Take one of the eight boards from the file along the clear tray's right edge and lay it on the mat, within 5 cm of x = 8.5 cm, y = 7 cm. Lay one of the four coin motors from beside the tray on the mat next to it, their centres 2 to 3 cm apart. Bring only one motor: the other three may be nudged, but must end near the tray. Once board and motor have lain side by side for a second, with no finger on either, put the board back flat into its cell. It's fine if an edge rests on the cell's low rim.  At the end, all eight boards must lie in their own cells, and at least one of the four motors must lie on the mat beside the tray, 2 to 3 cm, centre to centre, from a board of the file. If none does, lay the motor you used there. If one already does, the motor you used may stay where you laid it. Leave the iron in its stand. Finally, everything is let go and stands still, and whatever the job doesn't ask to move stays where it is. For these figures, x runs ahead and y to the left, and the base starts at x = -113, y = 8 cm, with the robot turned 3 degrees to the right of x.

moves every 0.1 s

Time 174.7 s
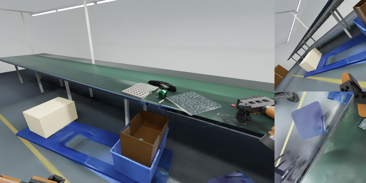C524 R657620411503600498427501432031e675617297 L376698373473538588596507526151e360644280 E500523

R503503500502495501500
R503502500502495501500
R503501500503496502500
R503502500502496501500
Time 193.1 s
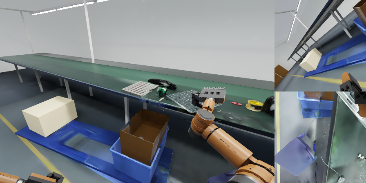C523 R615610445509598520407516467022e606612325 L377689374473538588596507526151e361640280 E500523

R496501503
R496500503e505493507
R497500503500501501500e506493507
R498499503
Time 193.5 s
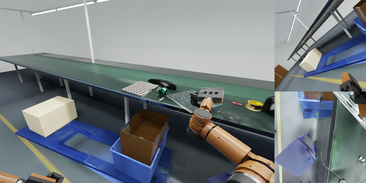C523 R614610446509598519406515468022e607610327 L377689374473538588596507526151e361640280 E500523

R497499502
R497500501
R497500502
R498500502e504495505
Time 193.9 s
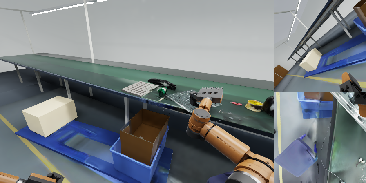C523 R613610446509598519406515468022e607609328 L377689374473538588596507526151e361640280 E500523

R498500502e505495505
R498499502
R498500502
R497500502
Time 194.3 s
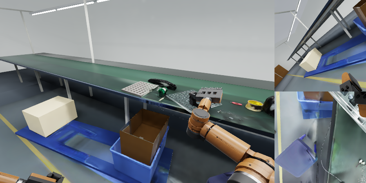C523 R612611447509598519406515468022e608608329 L377689374473538588596507526151e361640280 E500523

R497500502
R497500502
R498500502e503494504
R498500502e504495504
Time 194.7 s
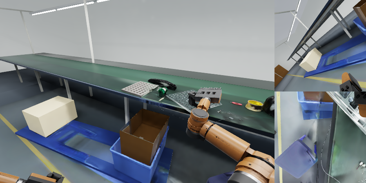C523 R612611447509598519406515468022e608607330 L377689374473538588596507526151e361640280 E500523

hold
hold
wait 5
R504498496497502500513
R508496492495504501513
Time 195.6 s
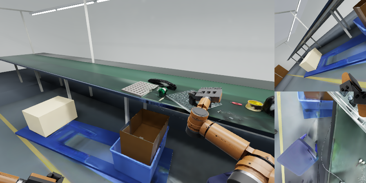C523 R613610446509598516406514470033e608606330 L377689374473538588596507526151e361640280 E500523

R505497494498502501500
R505498494498502501500
R508499491496504502500
R508497491496504502500
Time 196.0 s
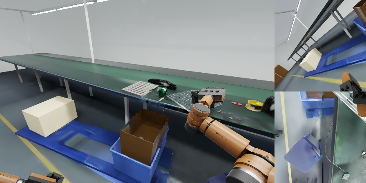C523 R616609443508599511404511474035e608604331 L377689374473538588596507526151e361640280 E500523

R506498493497502501500e506495504
R507499493497502501500e508496504
R510498491497503500500
R509499491497503501500
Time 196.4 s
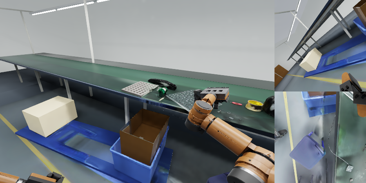C523 R619608439507600505403508477035e609603332 L377689374473538588596507526151e361640280 E500523

R509499491496503501500
R506499493497502501500
R506499494498502501500
R509500491497503501500
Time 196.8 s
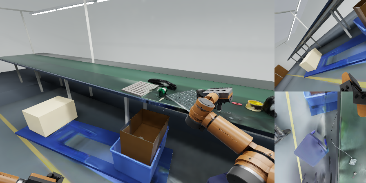C523 R623608435506600500402506480035e610603333 L377689374473538588596507526151e361640280 E500523

R509500490497503501500e509498503
R509500491497503501500e510498503
R509499492498502500500
R508500491498502501500
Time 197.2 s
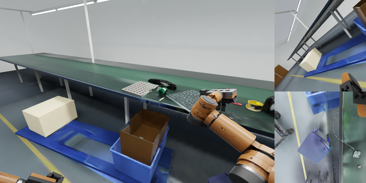C523 R627608431505600496401504484035e612602334 L377689374473538588596507526151e361640280 E500523

R509501491497503501500
R510501491496503501500
R510501490497503501500
R508501491498502501500
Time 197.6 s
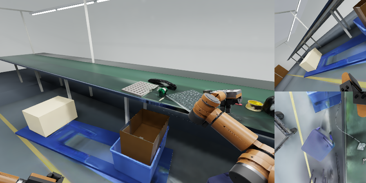C523 R631608427503600490401502488035e613601334 L377689374473538588596507526151e361640280 E500523

R508501492497502501500e508497503
R509501491496503501500e508495504
R510500491496503501500
R509502491497503501500
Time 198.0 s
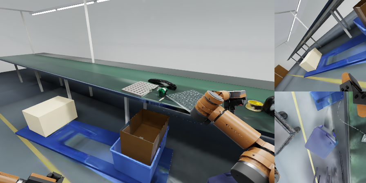C523 R634608423501599485400499492035e615600335 L377689374473538588596507526151e361640280 E500523

R507501493498502501500
R507502493497503501500
R508503492496504501500
R507503493496503501500
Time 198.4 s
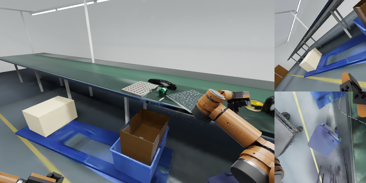C523 R638609419498598480400498497035e616599336 L377689374473538588596507526151e361640280 E500523

R507502493497503501500
R505501496
R504503497498501501500
R504504495498502501500
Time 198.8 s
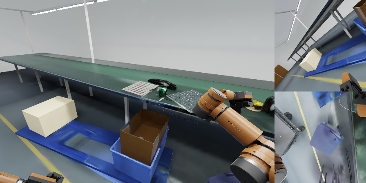C523 R640610417496597476400496500035e617599336 L377689374473538588596507526151e361640280 E500523

R505503495498502501500
R505503496e507498502
R503503497499501500500e507498502
R502503499
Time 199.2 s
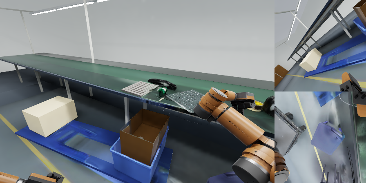C523 R641611416495597474400496502035e619598337 L377689374473538588596507526151e361640280 E500523

R500505500
R500503500
R500502500
R500504500
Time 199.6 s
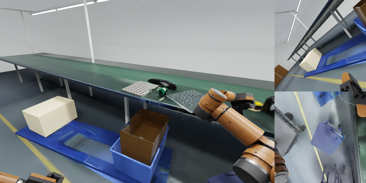C523 R641612416496597474400496502034e619599336 L377689374473538588596507526151e361640280 E500523

R501503498
R501501497500499500500
R501501498
R501501498
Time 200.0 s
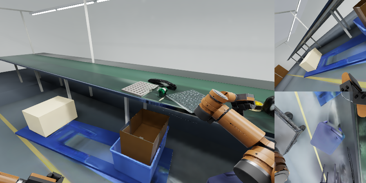C523 R642613415496597474400496501034e620600336 L377689374473538588596507526151e361640280 E500523

R501501498499499500500
R501501498
R501501497500499500500e508502499
R501501497e509503499
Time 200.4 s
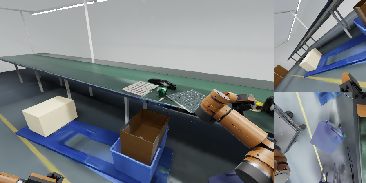C523 R642613414496596474400496500034e621601335 L377689374473538588596507526151e361640280 E500523

R502500498
R501500498500499500500
R501501498
R501501498500499500500
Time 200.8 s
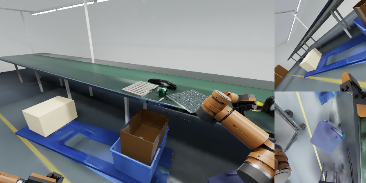C523 R642613413497596474400496498034e623601335 L377689374473538588596507526151e361640280 E500523

R501501498
R501501498500499500500
R501501497
R501501497500499500500
